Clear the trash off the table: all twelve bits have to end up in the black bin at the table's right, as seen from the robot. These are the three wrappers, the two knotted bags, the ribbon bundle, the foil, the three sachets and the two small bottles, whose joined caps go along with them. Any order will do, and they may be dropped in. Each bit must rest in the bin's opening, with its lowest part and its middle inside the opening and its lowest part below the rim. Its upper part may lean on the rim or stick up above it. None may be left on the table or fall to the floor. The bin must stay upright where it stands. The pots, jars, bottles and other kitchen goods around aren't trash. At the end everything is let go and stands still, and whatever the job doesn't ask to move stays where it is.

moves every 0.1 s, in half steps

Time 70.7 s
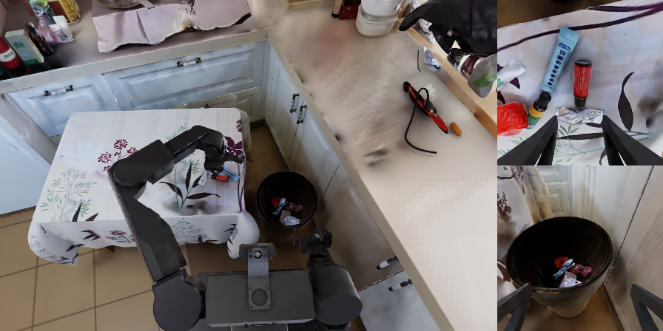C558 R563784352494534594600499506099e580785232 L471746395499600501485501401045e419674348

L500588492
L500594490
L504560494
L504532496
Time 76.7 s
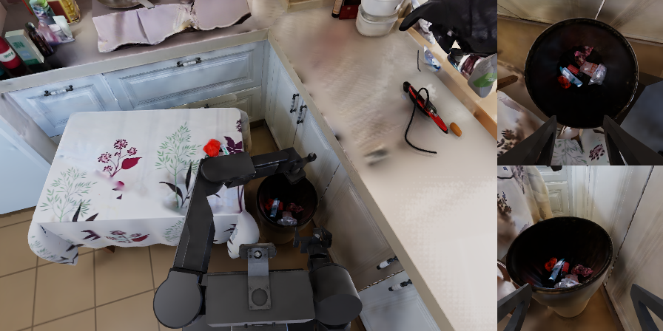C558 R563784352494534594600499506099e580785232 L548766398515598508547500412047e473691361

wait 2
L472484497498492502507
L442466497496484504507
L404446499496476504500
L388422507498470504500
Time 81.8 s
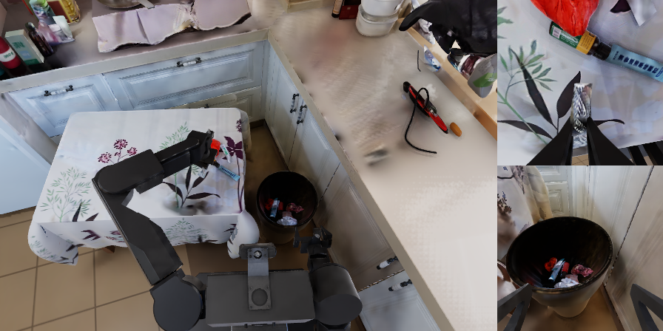C558 R563784352494534594600499506099e580785232 L458746398499600500597501474012e410674342

L516478499
L506490500
L500496500
L500496498
L500494498
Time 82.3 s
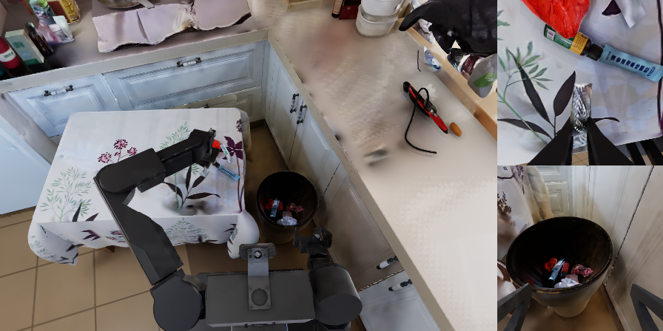C558 R563784352494534594600499506099e580785232 L460744398499600500596501474012e412673343

L500494498
hold
hold
L536498498500510498490
L574498500502522496490
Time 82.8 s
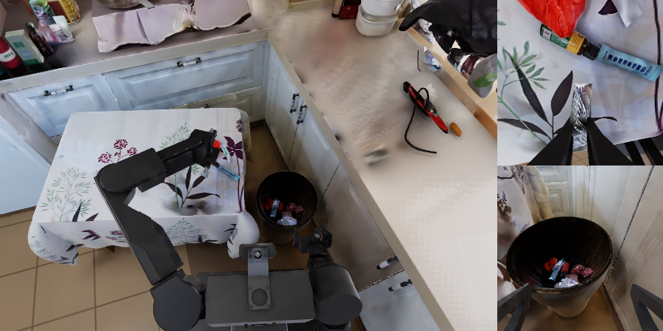C558 R563784352494534594600499506099e580785232 L463744398500600500596500471012e414673344

L628498498506536494490
L654500499506544494490
L658514496504546496490
L652522501506542494490
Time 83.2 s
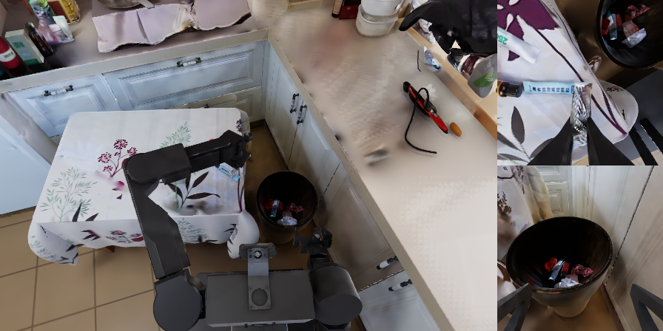C558 R563784352494534594600499506099e580785232 L493744397504600503582498443012e430673352

L646532503506542494490
L644538503506540494490
L642552503506540494490
L640560503506540494490
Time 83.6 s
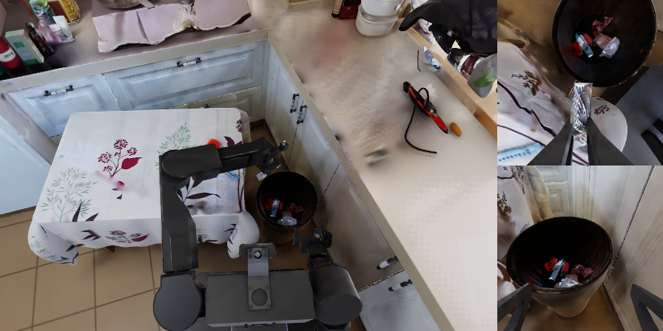C558 R563784352494534594600499506099e580785232 L522752396510599506559499419012e451680359

L634572504504538494490
L632576506504538494490
L594558508504524496490
L555540513502512498490e552548502
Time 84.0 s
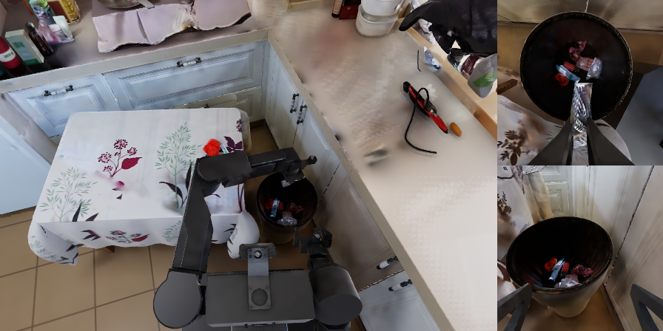C558 R563784352494534594600499506099e580785232 L547765395515599505535499406012e471691362

L515516517502504498526e514528503
L501504516500494496526
L498500506502498500521
L498500502500500500505
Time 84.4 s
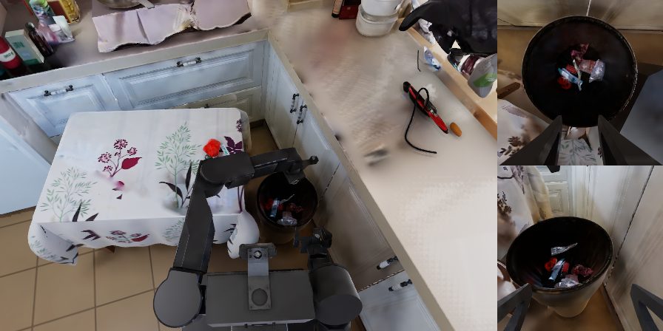C558 R563784352494534594600499506099e580785232 L548766396515599506535500406036e473694362

hold
hold
hold
hold
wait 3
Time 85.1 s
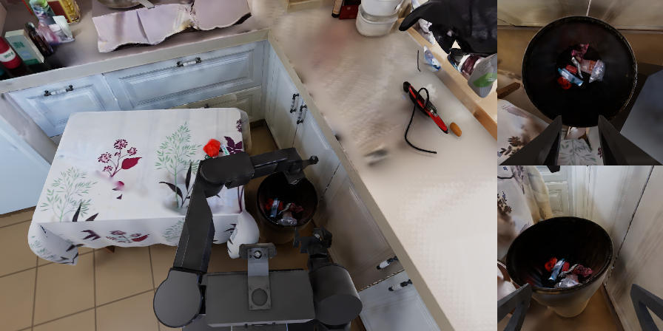C558 R563784352494534594600499506099e580785232 L548766396515599506535500406036e472693362

L468482504500512502512
L438464507502526504512
L397444515504536508507
L379426510504546510500
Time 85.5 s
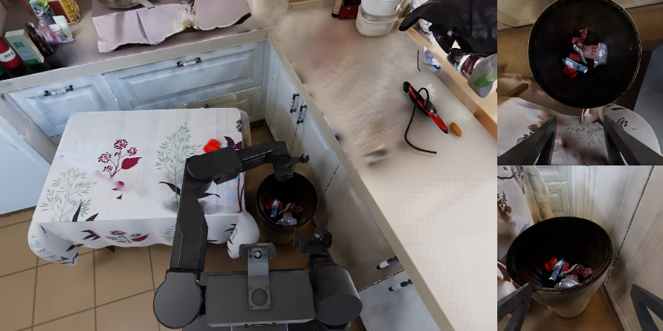C558 R563784352494534594600499506099e580785232 L533759398513599501514500401047e462689362

L376430506504548510500
L376438506504548510500
L374450506502550510500
L371456508504548508500
